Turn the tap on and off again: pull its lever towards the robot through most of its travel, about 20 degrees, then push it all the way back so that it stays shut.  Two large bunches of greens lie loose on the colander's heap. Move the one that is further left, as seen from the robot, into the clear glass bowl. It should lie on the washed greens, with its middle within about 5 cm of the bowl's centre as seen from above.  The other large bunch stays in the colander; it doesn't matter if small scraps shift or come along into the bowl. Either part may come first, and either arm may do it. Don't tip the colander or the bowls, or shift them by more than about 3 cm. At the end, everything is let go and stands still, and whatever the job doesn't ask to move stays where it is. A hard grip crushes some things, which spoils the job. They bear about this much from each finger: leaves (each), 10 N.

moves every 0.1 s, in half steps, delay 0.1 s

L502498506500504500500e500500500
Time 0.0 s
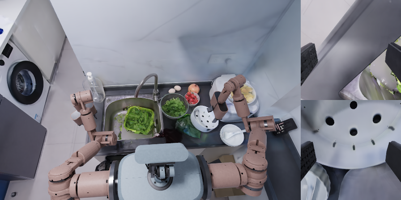C558 R607769383501600495492505600082e644728347 L394777376496600504570500571082e422745332

L503498520504514502500e496498502
L507494539508526505500e492496505
L514490557508540505500e487492509
L523486572510552507500e483488513
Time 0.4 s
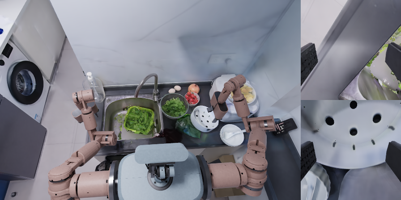C558 R607769383501600495492505600082e644728347 L397775386494599510585500552082e420744334

L534482584513562509500e481486515
L546482589513572509500e481484517
L560484592511578511500e479480519
L576484589511582511500e477478520
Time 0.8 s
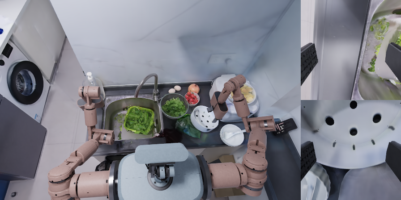C558 R607769383501600495492505600082e644728347 L409771405496597522600504500082e417740338

L589490580511586513500e475476520
L597498571509590513500e475476520
L603508555505590510500e475472520
L602516537503586508500e477472520
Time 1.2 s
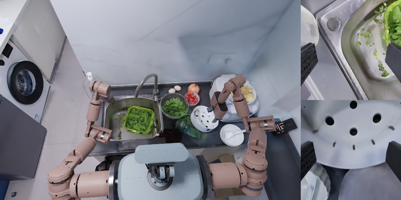C558 R607769383501600495492505600082e644728347 L428770417504596528582513444082e413735342

L601524523503584508500e477472518
L594534508501582508500e477470518
L584542496498576504500e477470518
L573546485496568502500e479468517
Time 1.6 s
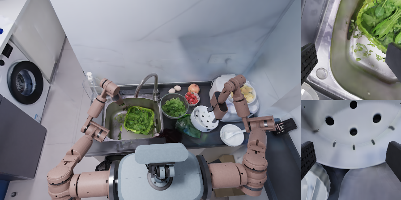C558 R607769383501600495492505600082e644728347 L451778419516596521527517405082e408728346

L561548480496562502500e481470515
L548550477496556502500e483470513
L534548476496548498500e483474511
L524546476496542498500e483476509
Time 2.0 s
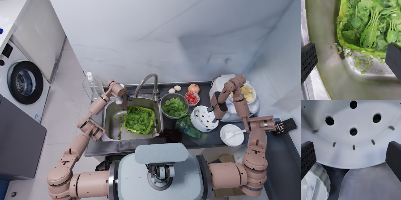C558 R607769383501600495492505600082e644728347 L461788414522597511486514402082e405722349

L513540479496534498500e487478509
L507536484496528498500e489480507
L503530488498520498500e490484505
L501524492498516498500e490488503
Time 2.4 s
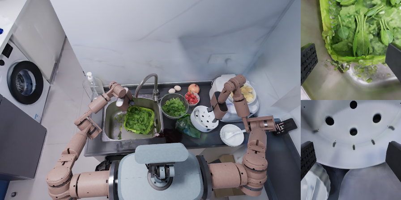C558 R607769383501600495492505600082e644728347 L464794411525597505468513406082e403719350

L496518494498512498500e492492503
L496510498e492496501
L498506500e494500500
L498502500
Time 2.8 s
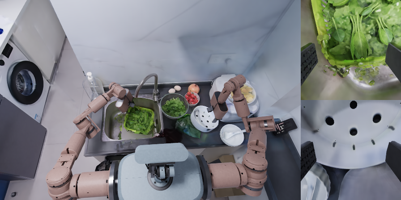C558 R607769383501600495492505600082e644728347 L463796410526597503463512408082e402717351

hold
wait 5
L500512498500500498495
L498524498500500498495
L496530496500500498495
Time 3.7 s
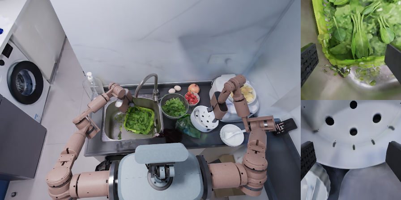C558 R607769383501600495492505600082e644728347 L463799410527596503463513408078e402719350

L498526498500500498495e513534487
L498528498498500498495e519536487
L502530494498500498495
L500530494498500498495
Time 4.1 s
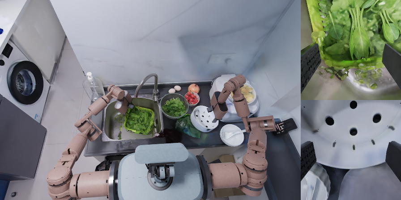C558 R607769383501600495492505600082e644728347 L462804410528596502463513408072e403723348

L498528498498500498495
L498528498498500498495
L498528498500500498495
L498530496500500500495
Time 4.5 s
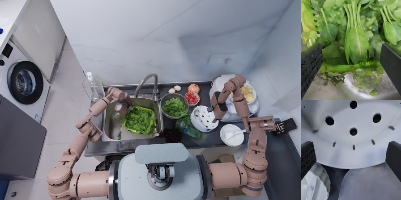C558 R607769383501600495492505600082e644728347 L462810410530595502463513408066e404726347

L498518498500500500495
L500518498500500500495
L500526498500500500495e515514493
L500522498498500500495e514512495
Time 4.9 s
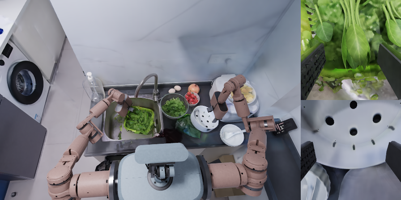C558 R607769383501600495492505600082e644728347 L461814410529596502463513408060e405727346

L502520498498500498495
L502520500500500500495
L500518500500500500495
L500514498500500500495
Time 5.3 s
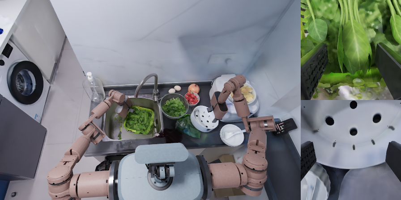C558 R607769383501600495492505600082e644728347 L461818410530595502463513408054e407729346

L500508500500498500495
L500504500500500500495
L500500500500500500495
L500500500500500500495
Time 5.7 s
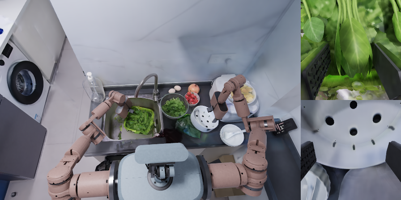C558 R607769383501600495492505600082e644728347 L461819409530595502463513408047e408729346

L500500500500500500495
L500500500500500500495
L500500500500500500495
L500500498500500500495
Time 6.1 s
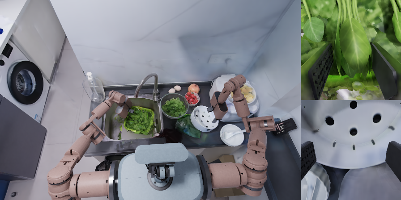C558 R607769383501600495492505600082e644728347 L461819409530595502463513408042e408729346

L500500500500500500495
L500500500500500500495
L502500500500500500495
L500500500500500500495
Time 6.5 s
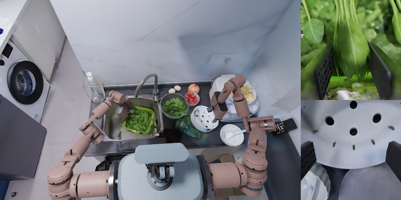C558 R607769383501600495492505600082e644728347 L461819409530595502463513408036e408729346

L500500500500500500495
hold
hold
hold
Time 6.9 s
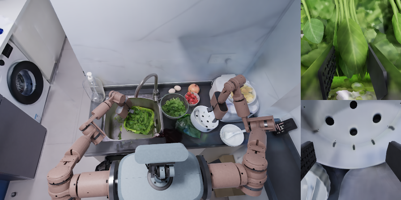C558 R606769383501600495492505600082e644728347 L461819409530595502463513408032e407729345

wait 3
L500488500
L500476500
L502444494498486498500
L505416488496470498500
L510418469498468498500
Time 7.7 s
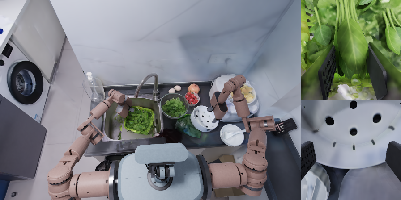C558 R607769383501600495492505600082e644728347 L464808408531595503475512404032e403731344

L515424449498470498500
L518434437496470498500
L522436437498468498500
L528434438498470496500
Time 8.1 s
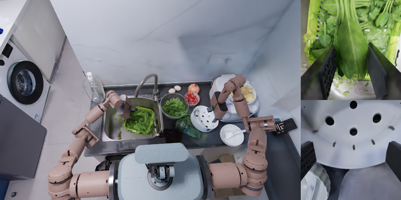C558 R607769383501600495492505600082e644728347 L468792397531595509501510400032e397734341

L532434440498470496500
L536432446496468498500
L539430451496470498500
L549424457498470496500e564504506
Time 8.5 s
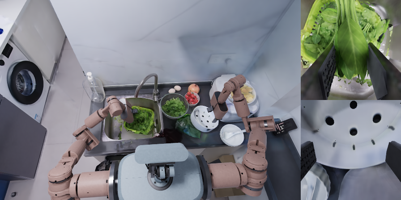C558 R607769383501600495492505600082e644728347 L475777384530594515529506404032e402737340

L553422461498470496500e575498511
L558424466498470496500
L562422472498470496500
L562420474498470496500
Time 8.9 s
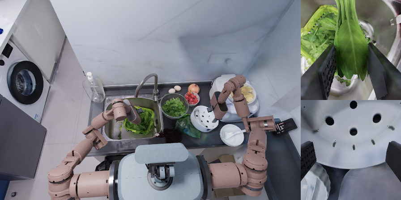C558 R607769383501600495492505600082e644728347 L485764378528594519550503413032e415734343

L562420474498468498500
L539452485498484498500e541462517
L516484495e501480510
hold
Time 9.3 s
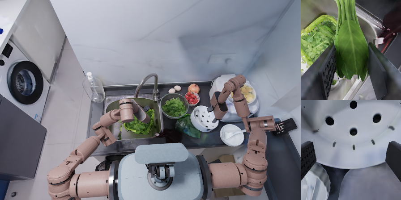C558 R607769383501600495492505600082e644728347 L493753375527594522561501421032e426728345

hold
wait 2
L508502505e502500500
L535504514502498494500e508502497
L568508529505498486500e516506495
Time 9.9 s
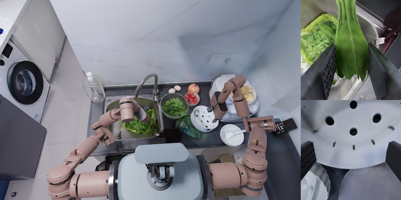C558 R607769383501600495492505600082e644728347 L497754377529593523562500421032e427728345

L593510544507498480500e525508492
L609512555509496479500e531508490
L616510562514498477500e535506488
L618510568518500477500e537506488
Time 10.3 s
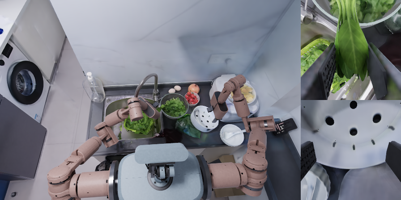C558 R607769383501600495492505600082e644728347 L520756390543584532563497422032e432729344

L608508567517500481500e537504488
L596506561519502483500e535502488
L579502547519502485500e527504488
L558502536515502491500e523502491
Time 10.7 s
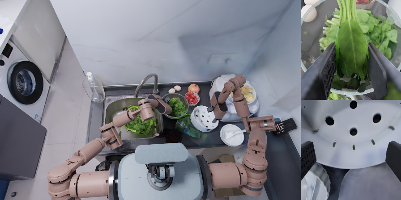C558 R606769383501600495492505600082e644728347 L537756401552575541562500422032e437730342

L535500520508502495500e516500495
L516500507e506500498
hold
hold
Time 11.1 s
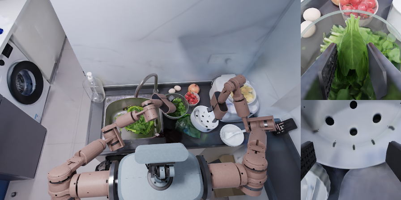C558 R606769383501600495492505600082e644728347 L542757403554572543561501421032e440730341

hold
hold
hold
hold
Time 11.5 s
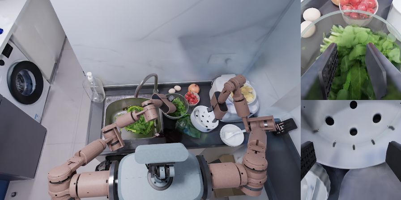C558 R606769383501600495492505600082e644728347 L542757403554572543561501421032e440730341

hold
L494506494498504506519
L491514489493508510519
L491514489493508510506
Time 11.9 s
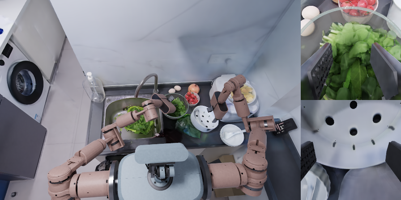C558 R606769383501600495492505600082e644728347 L541759402553575540558502419050e440728342

L493510491495508508500
L492510493495506508500
L492510493495506508500
L494508494495506508500
